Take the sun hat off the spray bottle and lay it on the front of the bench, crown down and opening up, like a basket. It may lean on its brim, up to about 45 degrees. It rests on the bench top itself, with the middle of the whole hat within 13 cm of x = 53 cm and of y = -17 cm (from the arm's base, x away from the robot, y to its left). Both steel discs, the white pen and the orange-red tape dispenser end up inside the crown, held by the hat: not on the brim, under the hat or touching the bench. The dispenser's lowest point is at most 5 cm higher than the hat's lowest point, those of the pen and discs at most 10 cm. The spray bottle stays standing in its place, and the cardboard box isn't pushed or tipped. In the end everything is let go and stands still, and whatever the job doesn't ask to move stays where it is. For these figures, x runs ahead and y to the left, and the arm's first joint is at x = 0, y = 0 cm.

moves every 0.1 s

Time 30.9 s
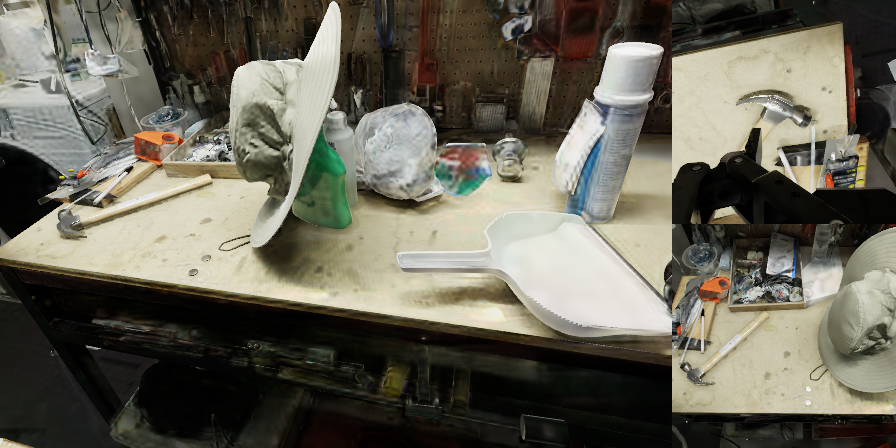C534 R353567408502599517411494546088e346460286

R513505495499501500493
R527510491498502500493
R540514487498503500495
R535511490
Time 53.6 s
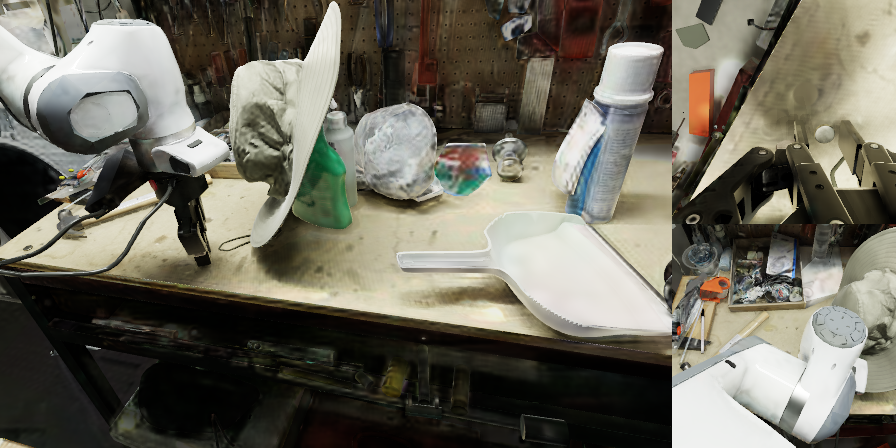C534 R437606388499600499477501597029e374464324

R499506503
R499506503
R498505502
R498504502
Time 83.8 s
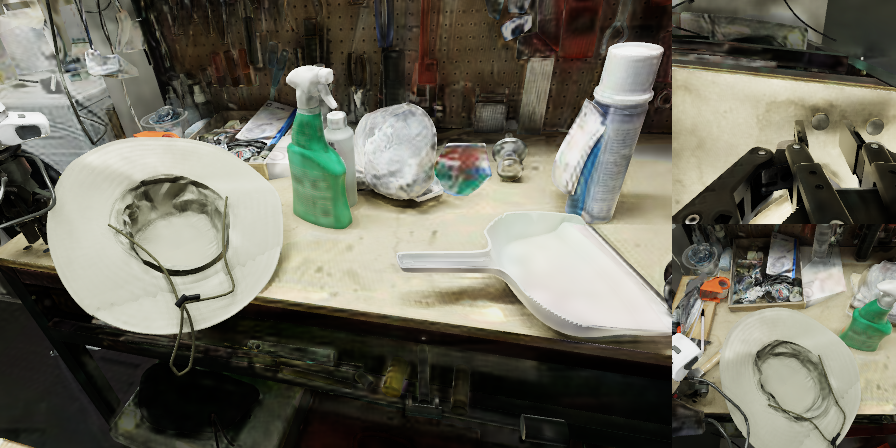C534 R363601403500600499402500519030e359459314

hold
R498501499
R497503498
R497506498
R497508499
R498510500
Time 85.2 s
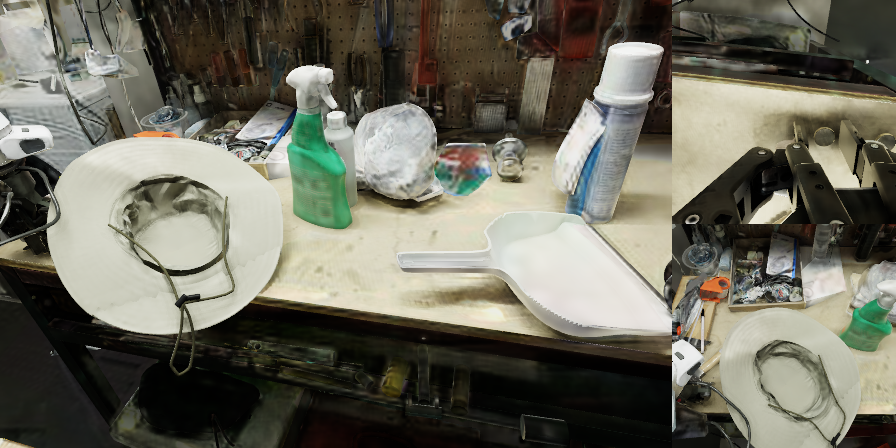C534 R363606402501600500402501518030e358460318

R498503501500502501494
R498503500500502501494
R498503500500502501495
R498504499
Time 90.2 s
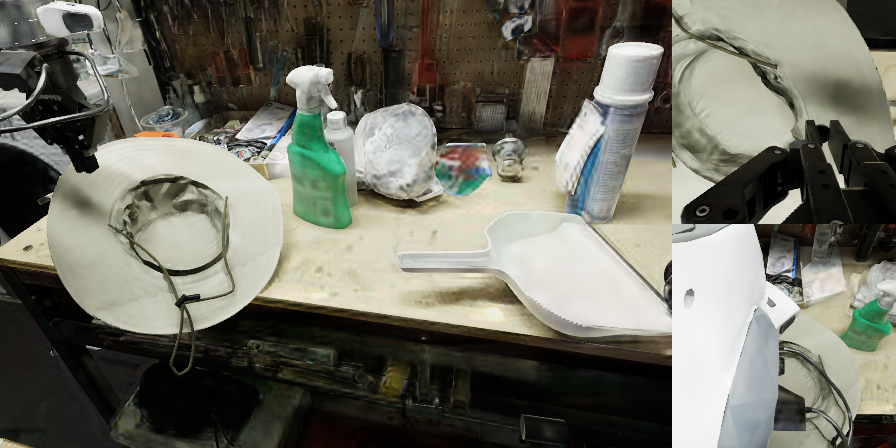C534 R403565393498600501404498528014e366461285

R540522494498498498490
R539528495498498498490
R538533495498498498490
R536536495499498498490
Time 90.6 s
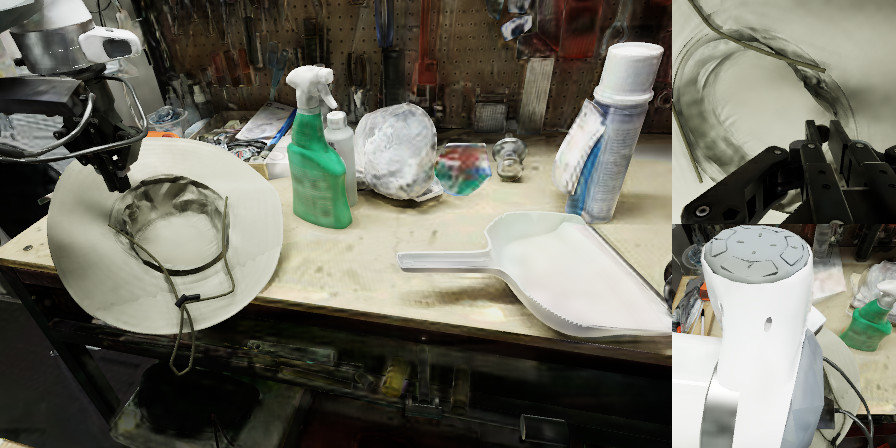C534 R414574391499600500404499528014e367460292

R534538495
R525528497
R524528497
R524529498500499500490
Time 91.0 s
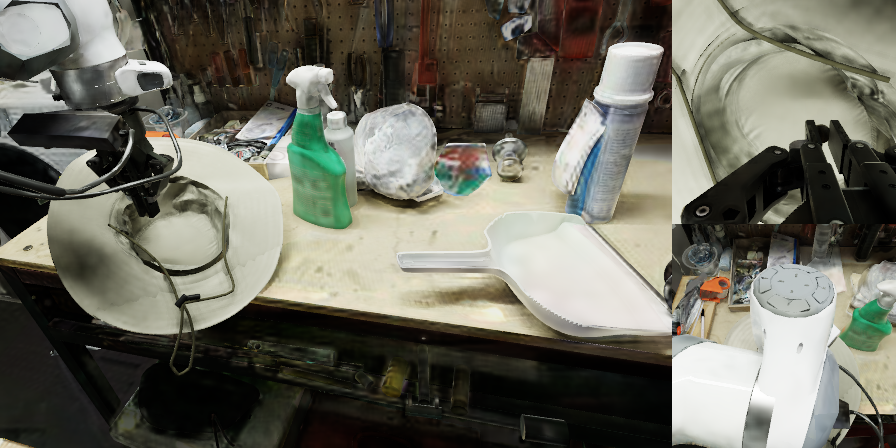C534 R422584389500600500404500528014e368460301

R525531498
R521527498
R518525499
R514522501
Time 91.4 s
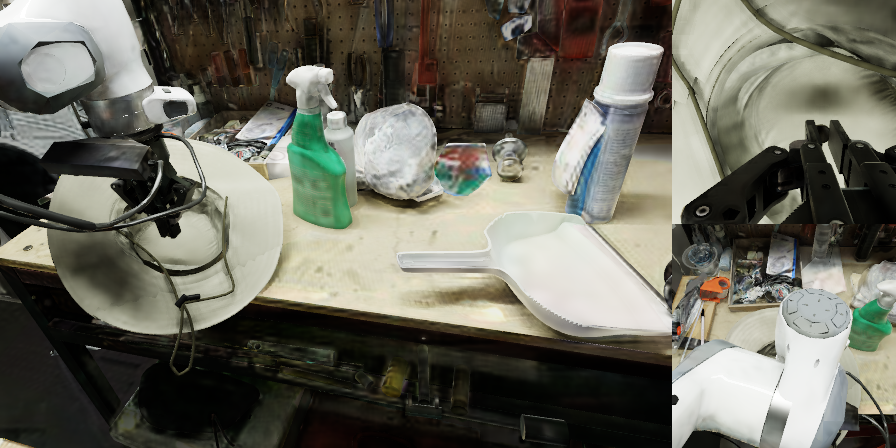C534 R428593387501600499404501529014e369460310

R512519502
R511516503
R509513503
R508510504
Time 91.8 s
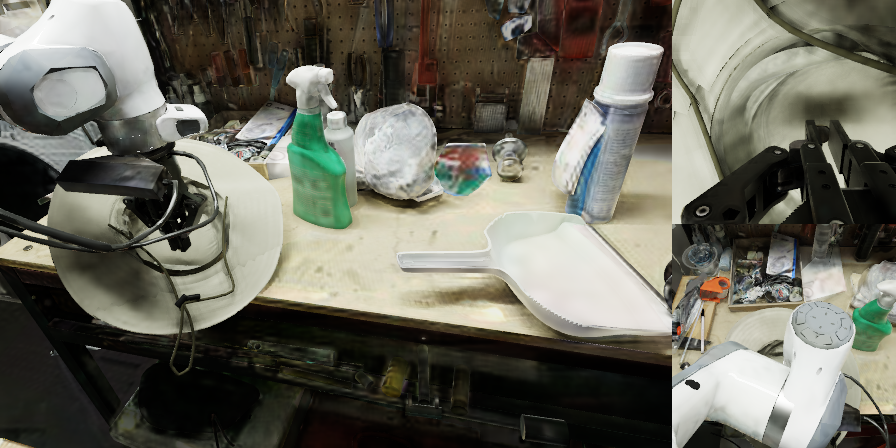C534 R430599387501600499404501529014e369461316

R507508504
R507507505
R507506505
R508506505
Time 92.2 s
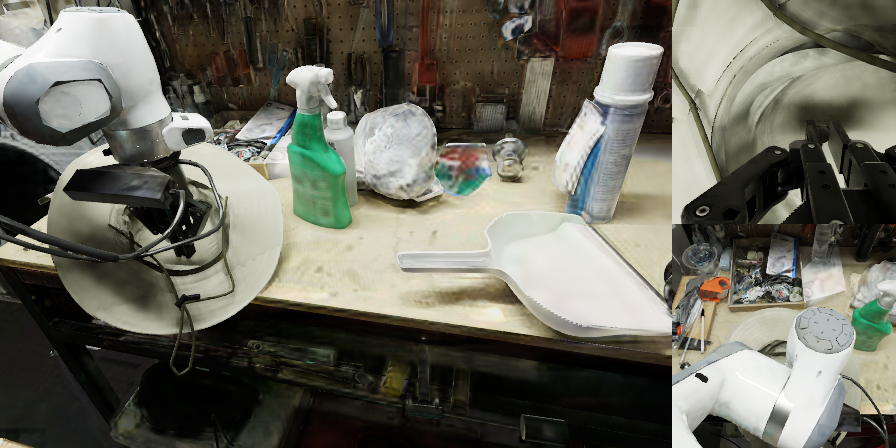C534 R431602386501600499404501529014e369462320

R507503505
R506501505
R504499505
R503497505
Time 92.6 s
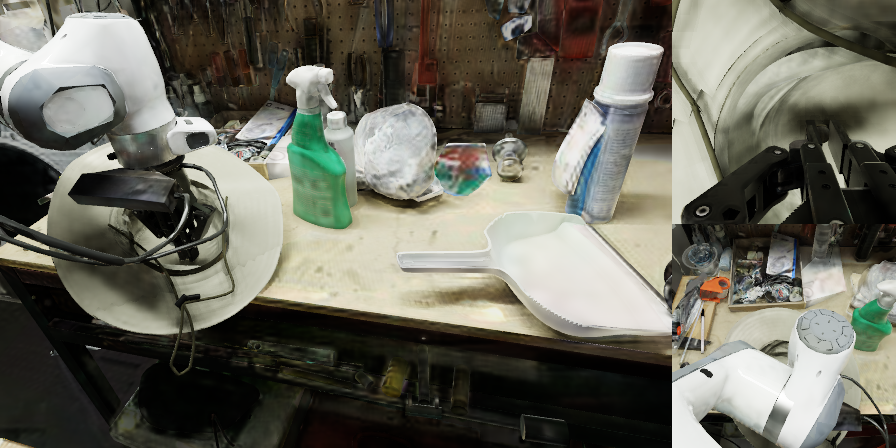C534 R432603386501600499404501529014e369463322

R503497505
R503497505
R502497504
R501498502
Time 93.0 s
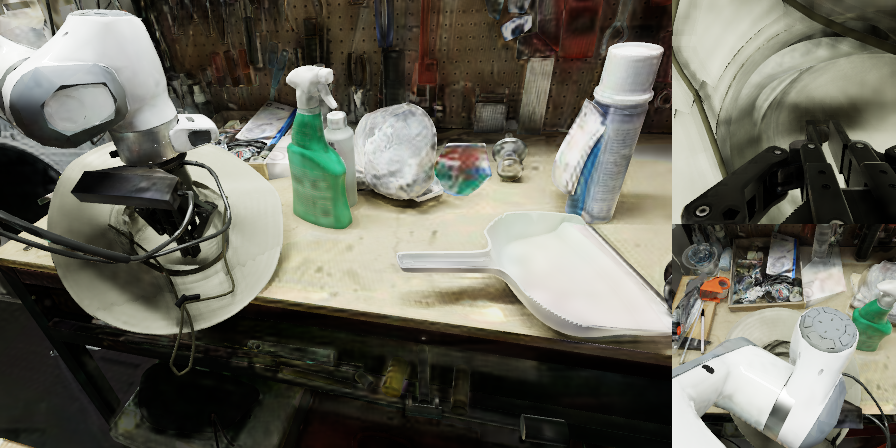C534 R433602388501600500404501528014e369463322

hold
hold
hold
hold
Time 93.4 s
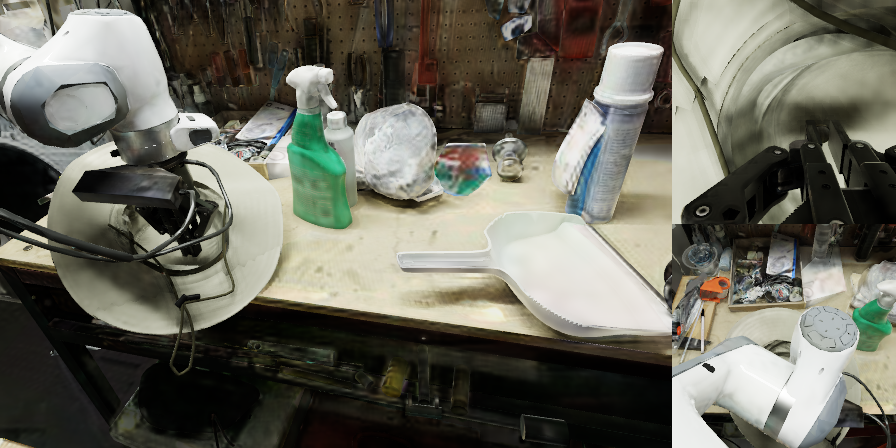C534 R433602388501600500404501527014e369463322

R499500499500501501516
R499500499500501501516
R499500499500501501516
R499500499500500500509
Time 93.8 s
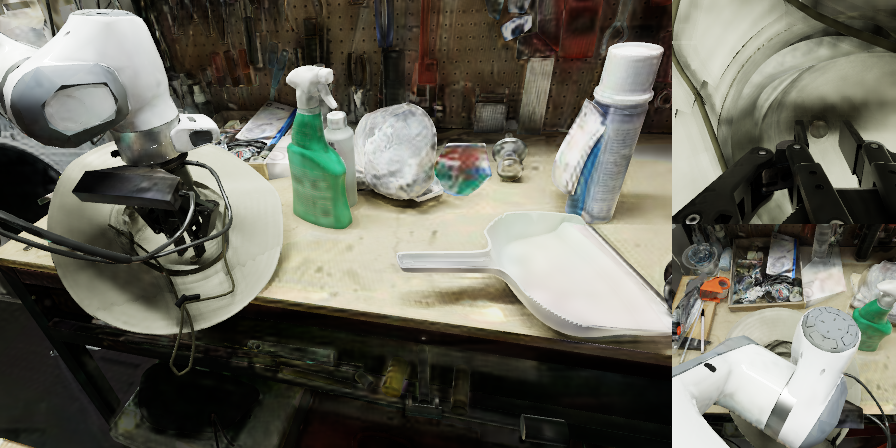C534 R433602387500600500404500528030e369463322

hold
hold
hold
hold
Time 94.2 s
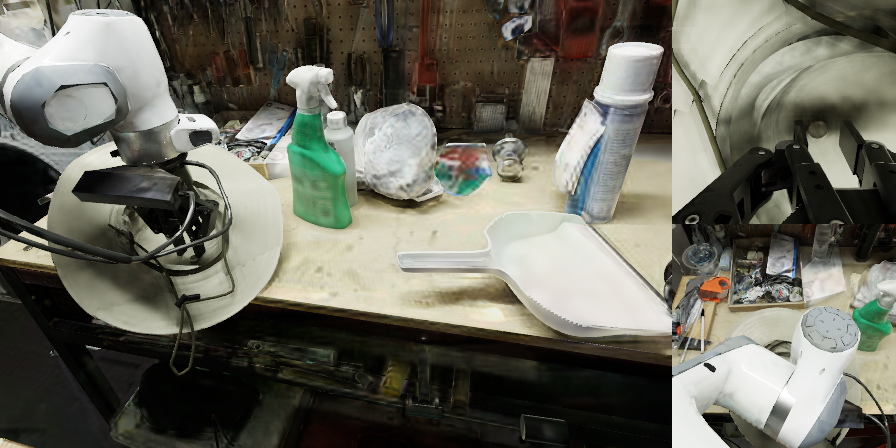C534 R433602388500600500404500528030e369463322

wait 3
R494479501
R488458502
R473444505
R459436509
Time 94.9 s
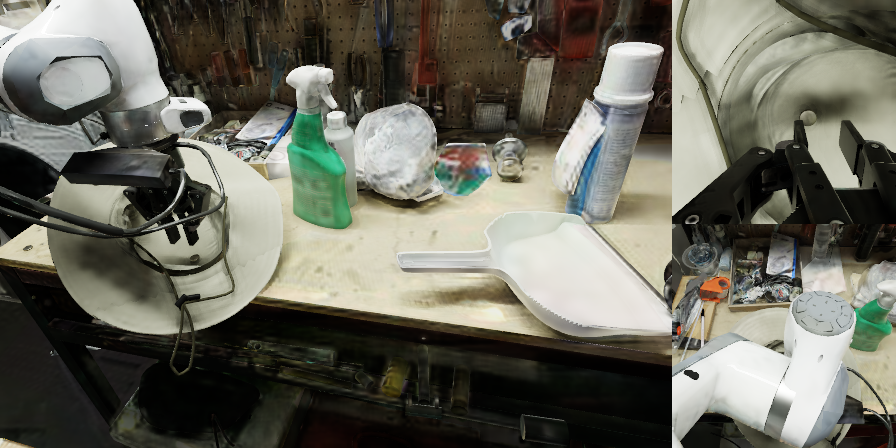C534 R430594389501600498403502526030e369461314

R448436509502502501500
R442440508502502501500
R440445506
R441449504
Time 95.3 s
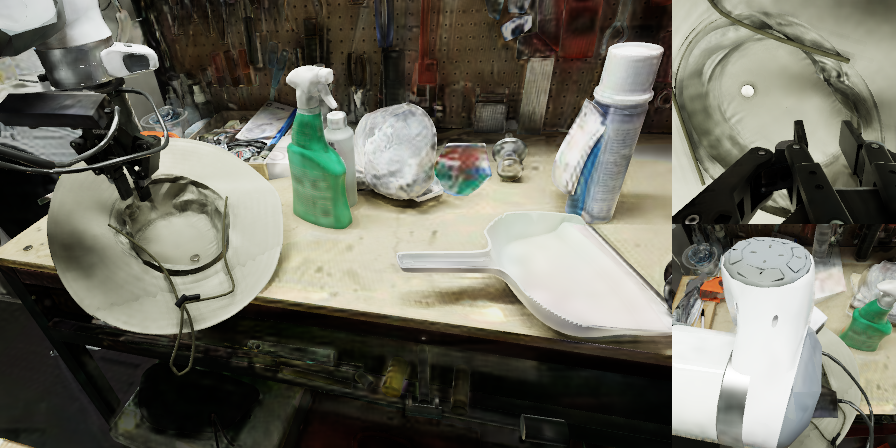C534 R415576394500600499404500526030e367460297

R441453504
R441455504
R439459505500502499506
R438461507500502499506
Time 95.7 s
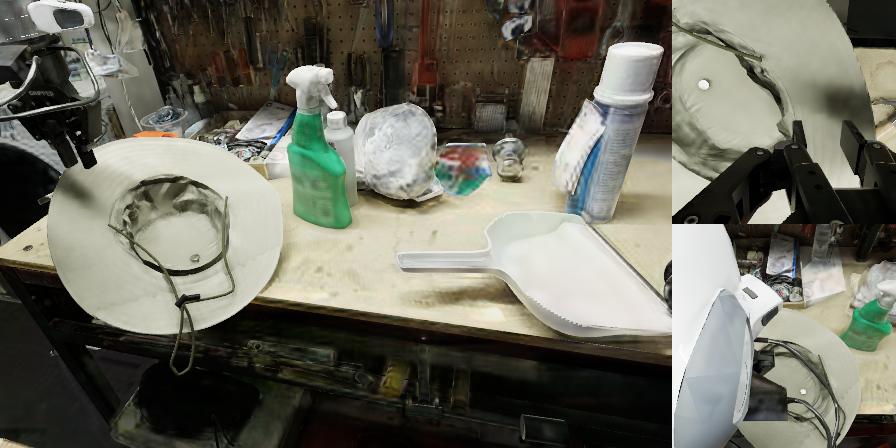C534 R397563396500600500404500526034e364460287

R441474508500502500508
R445486509
R459496506
R462511505
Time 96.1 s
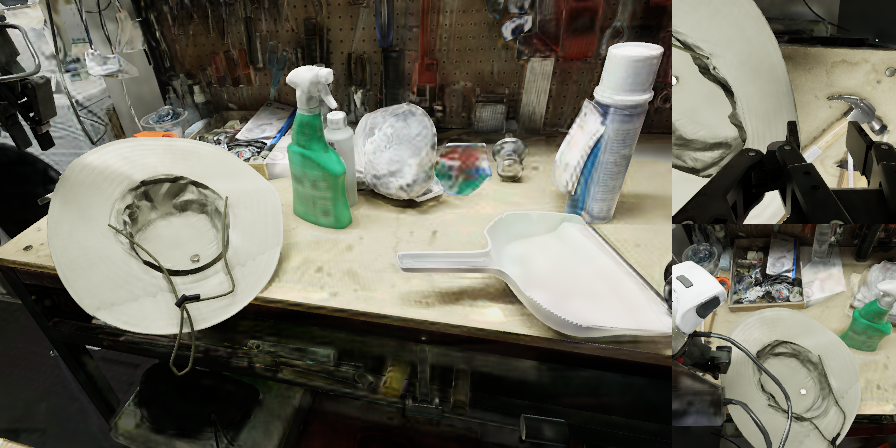C534 R383557399502600500403502526040e363461284

R463523505499502502500
R465527505500502502500
R465535508
R465540509501503502500
